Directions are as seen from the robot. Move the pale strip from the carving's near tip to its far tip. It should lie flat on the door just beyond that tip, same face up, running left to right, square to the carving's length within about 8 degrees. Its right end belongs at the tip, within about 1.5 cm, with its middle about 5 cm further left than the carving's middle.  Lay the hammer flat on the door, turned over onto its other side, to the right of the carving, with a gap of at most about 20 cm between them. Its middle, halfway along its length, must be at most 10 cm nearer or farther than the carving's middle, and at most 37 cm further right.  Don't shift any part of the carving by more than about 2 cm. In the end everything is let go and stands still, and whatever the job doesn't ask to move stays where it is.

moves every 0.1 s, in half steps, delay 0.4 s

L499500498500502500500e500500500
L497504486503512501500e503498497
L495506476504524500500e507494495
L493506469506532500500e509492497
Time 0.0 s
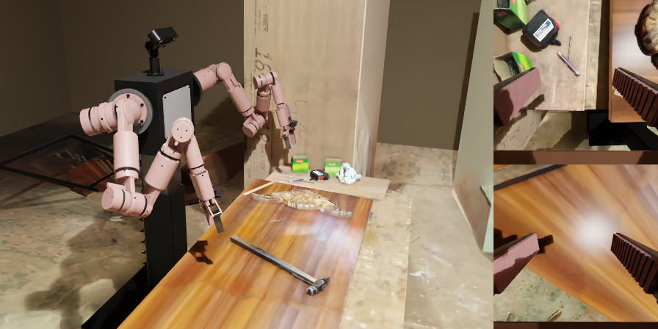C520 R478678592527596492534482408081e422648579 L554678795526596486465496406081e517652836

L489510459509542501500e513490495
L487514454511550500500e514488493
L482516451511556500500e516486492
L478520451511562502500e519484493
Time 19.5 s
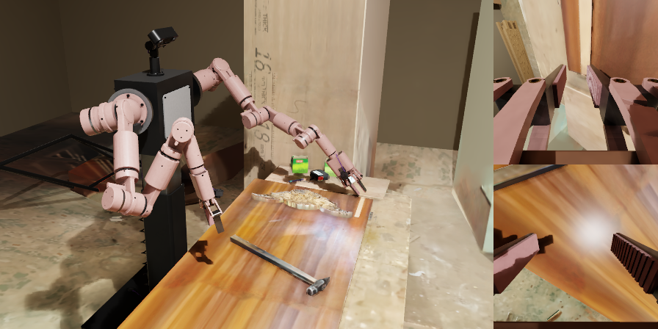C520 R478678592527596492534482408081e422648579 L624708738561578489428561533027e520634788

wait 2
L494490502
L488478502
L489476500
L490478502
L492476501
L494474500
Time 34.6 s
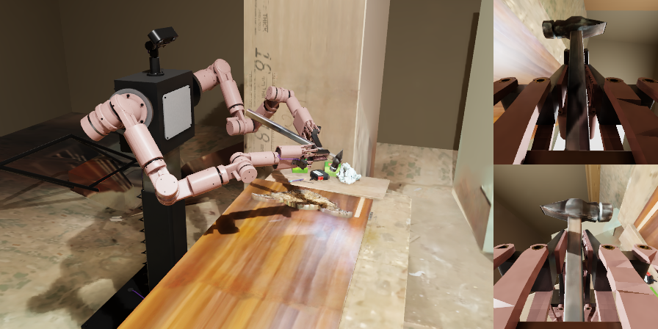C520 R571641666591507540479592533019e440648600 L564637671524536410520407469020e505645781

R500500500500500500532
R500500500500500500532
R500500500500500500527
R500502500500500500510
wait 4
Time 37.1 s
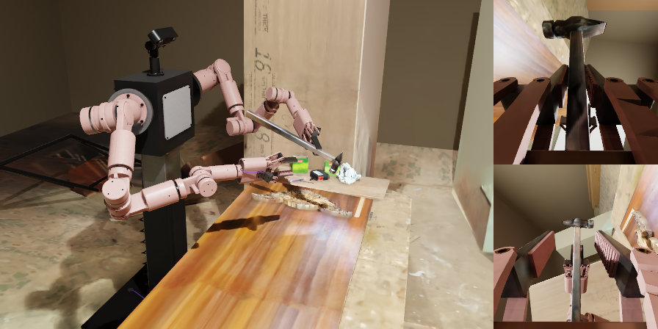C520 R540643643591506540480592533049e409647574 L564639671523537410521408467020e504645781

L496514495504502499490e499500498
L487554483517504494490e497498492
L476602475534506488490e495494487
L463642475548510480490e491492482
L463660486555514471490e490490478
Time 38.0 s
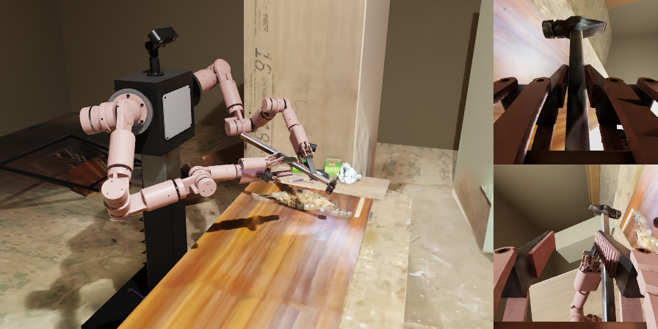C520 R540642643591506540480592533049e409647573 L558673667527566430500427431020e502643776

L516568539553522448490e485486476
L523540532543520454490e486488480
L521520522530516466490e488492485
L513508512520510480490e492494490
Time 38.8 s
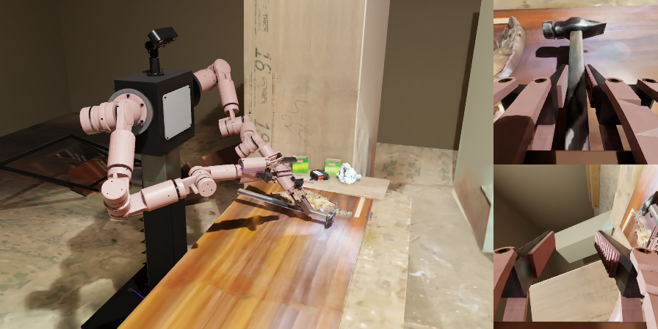C520 R540642643591506540480592533049e409647573 L561703679559575470455499411020e497639768

hold
L500506500
L500510500
L501510502
L500508500
L500508500e513492501
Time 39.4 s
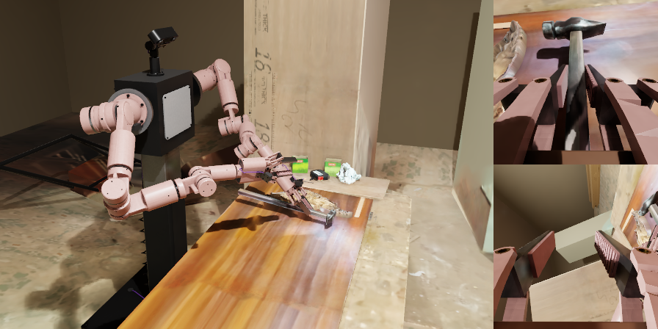C520 R540642643591506540480592533049e409647573 L561703679559575470454500411020e497638768

L500508500e516492503
L502504499
L501504502
L500504500
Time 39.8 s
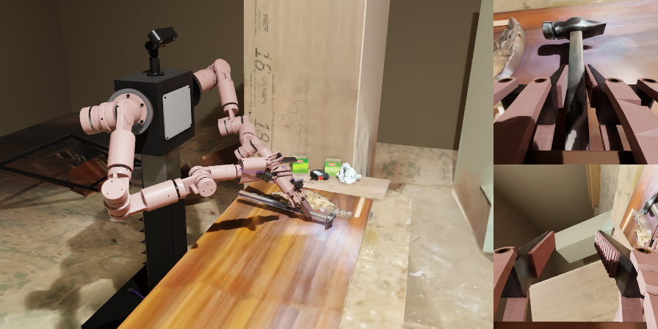C520 R540642643591506540480592533049e409647573 L560705678558575469454500411020e497638768

L500504500
L500504500
L500506500
L500506500
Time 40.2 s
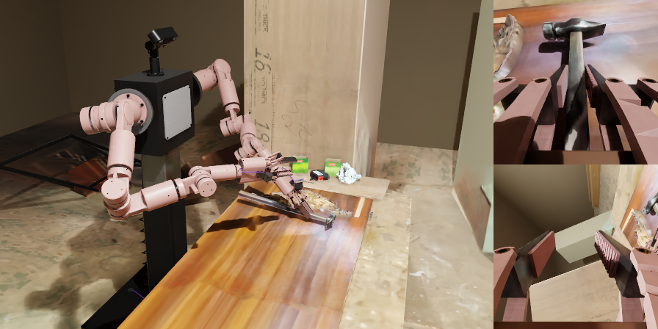C520 R540642643591506540480592533049e409647573 L561706679559575470454500411020e499638768

L500504500
L500504500
L500504500
L500504500
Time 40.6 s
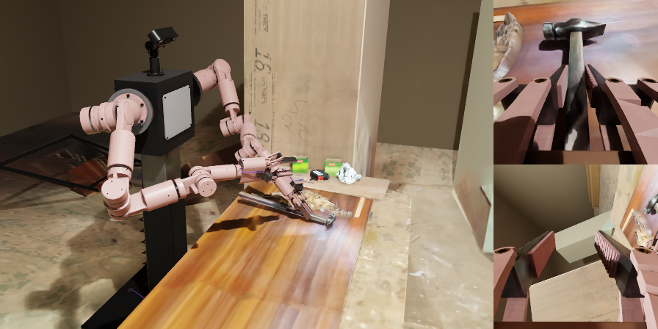C520 R540642643591506540480592533049e409647573 L562707679559575470454501411020e499638768

L499504498
L500504500
hold
hold
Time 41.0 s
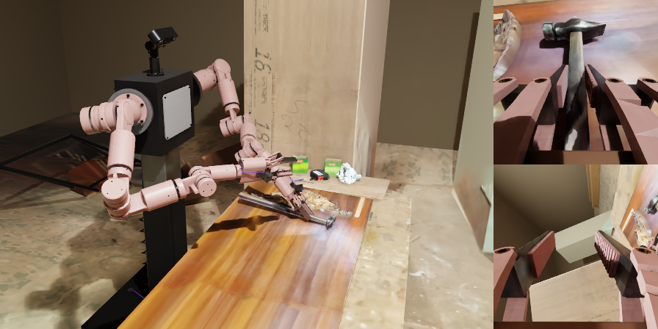C520 R540642643591506540480592533049e409647573 L562709679559575470454501411020e498638768

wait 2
L500500500500498500526
L500500500500500500526
L500500500500500500521
L500502500500500500505
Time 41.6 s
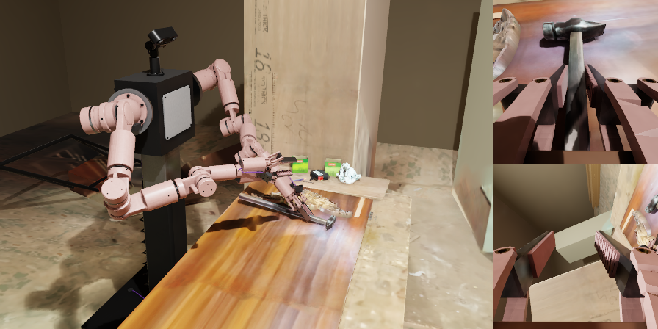C520 R540642643591506540480592533049e409647573 L561709679559575470454500411020e498638768

hold
hold
hold
hold
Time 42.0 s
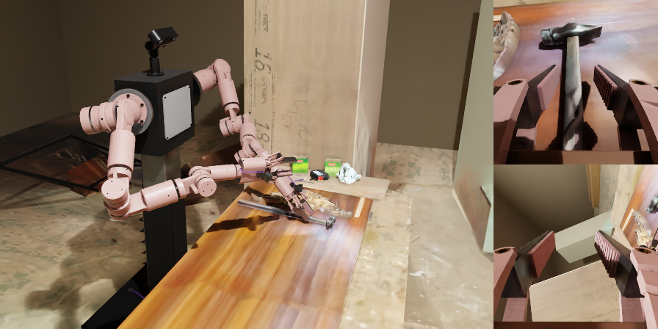C520 R540642643591506540480592533049e409647573 L562708678560574469454500411043e498637767

hold
L500488500
L500476500
L499472498
L500472500
L500472500
L500480500
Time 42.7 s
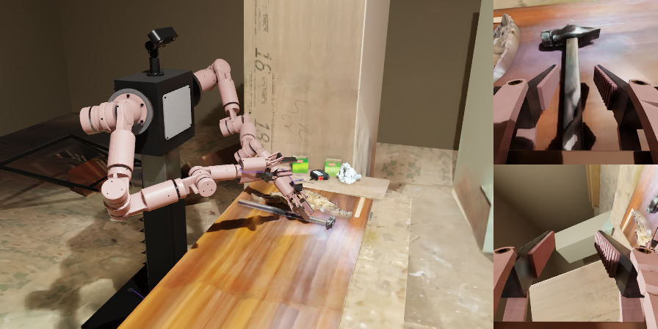C520 R540642643591506540480592533049e409647573 L561705678560574469454500411043e499637768

L500492500e511492500
Le509492501
hold
hold
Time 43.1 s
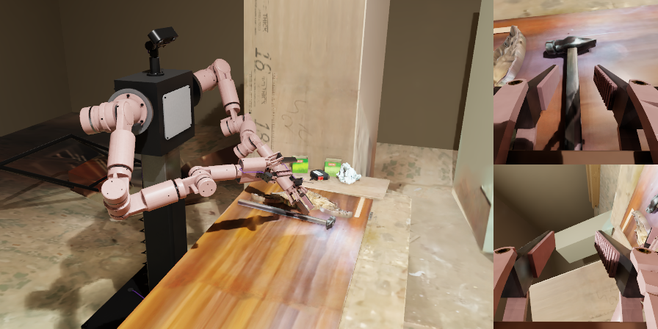C520 R540642643591506540480592533049e409647573 L561700678560574469453500411043e500637768

hold
L501498502e500498500
L498492507501498502500e501502502
L495484517501496504500e502506506
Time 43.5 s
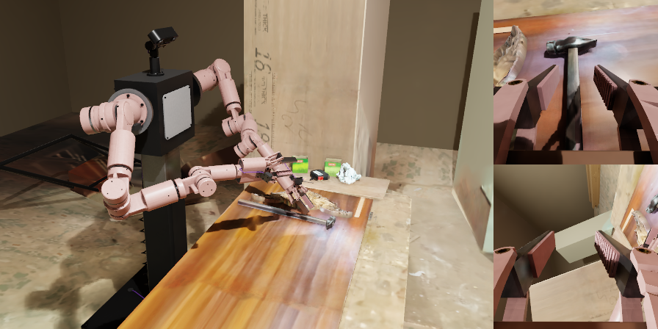C520 R540642643591506540480592533049e409647573 L561700678559574469454500411043e501637769

L495476527503498508500e507510512
L494470536503498509500e508514516
L496462546503496509500e507516519
L495460557504496511500e508518521
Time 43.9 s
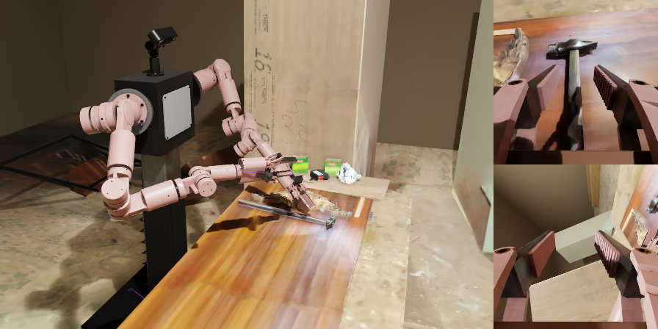C520 R540642643591506540480592533049e409647573 L561697679559574470455500411043e501637769

L495458568504496511500e509520524
L496458576505498513500e508522527
L495460585503500514500e506522528
L493460590503500514500e507522530
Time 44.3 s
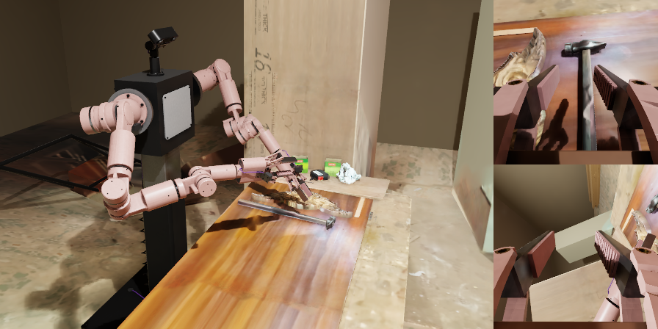C520 R540642643591506540480592533049e409647573 L560689690554580474457500410043e503640773

L491464593503502514500e506520528
L490466589502502510500e505518526
L489474587502502510500e503518525
L489478574501504508500e501514521
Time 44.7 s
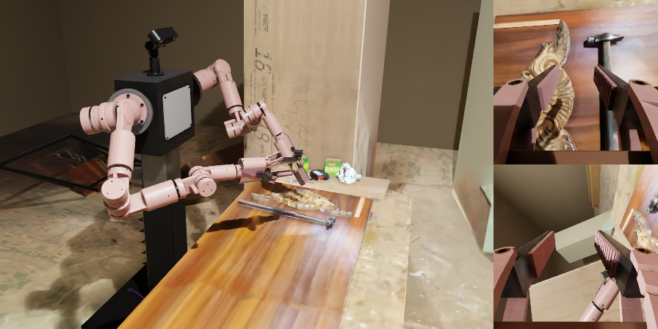C520 R540642643591506540480592533049e409647573 L558680711545587477457499410043e504645779

L489482564500502506500e502512518
L492490548e501510515
L495494527501502502500e499506509
L497498510e499502503
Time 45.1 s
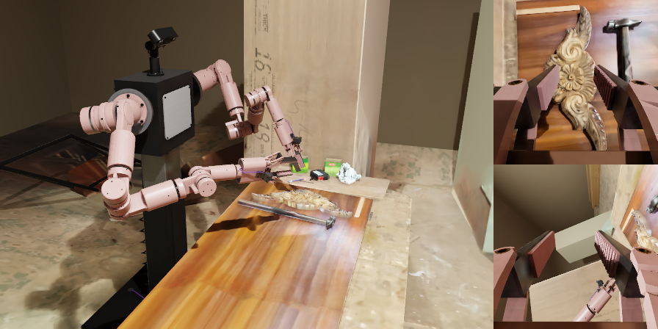C520 R540642643591506540480592533049e409647573 L555674728538590478456497410043e505648783

hold
hold
hold
hold
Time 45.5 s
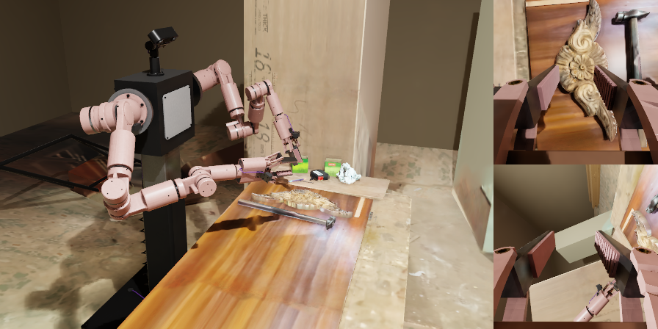C520 R540642643591506540480592533049e409647573 L554673733536591478455496411043e505649785

hold
hold
hold
hold
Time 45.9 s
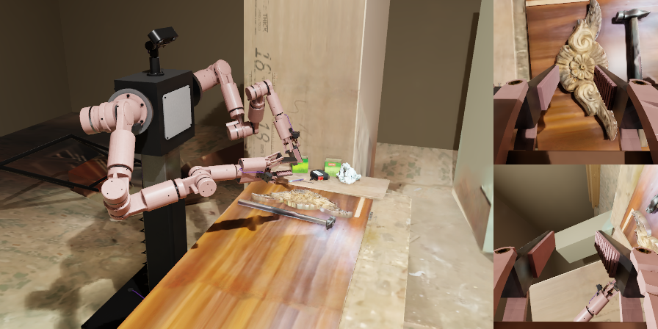C520 R540642643591506540480592533049e409647573 L554673733536591478455497411043e505649785

hold
hold
hold
hold
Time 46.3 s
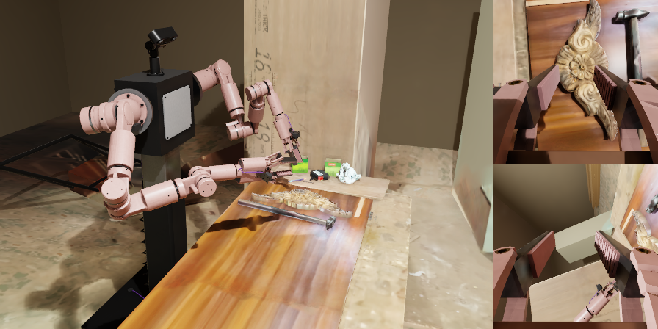C520 R540642643591506540480592533049e409647573 L554673733536591478455497411043e505649785

hold
hold
hold
hold
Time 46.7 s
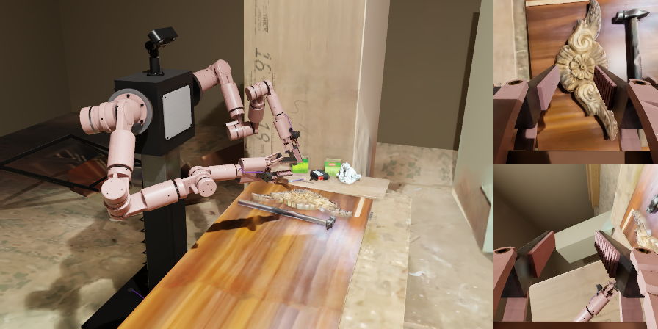C520 R540642643591506540480592533049e409647573 L554673733536591478455497411043e505649785

done
